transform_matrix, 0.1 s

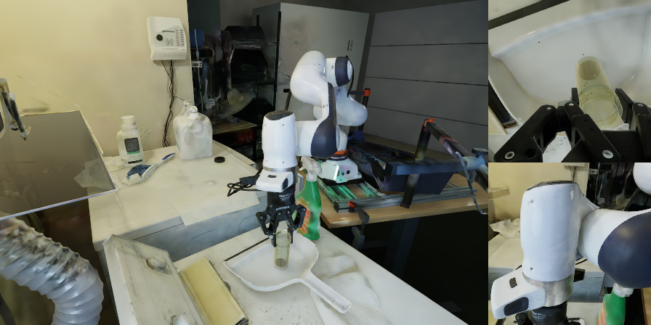R 439 607 5, -3 16 -99, -99 -16 0, 46. Camera 618 1159 482, -12 -91 -39, -99 14 -1
matrix: 0.158 -0.987 -0.025 0.439 -0.974 -0.160 0.162 0.607 -0.164 -0.001 -0.986 0.005; gripper: 0.046

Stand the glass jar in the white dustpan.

matrix: 0.157 -0.987 -0.031 0.441 -0.973 -0.160 0.168 0.608 -0.171 0.004 -0.985 -0.001; gripper: 0.074
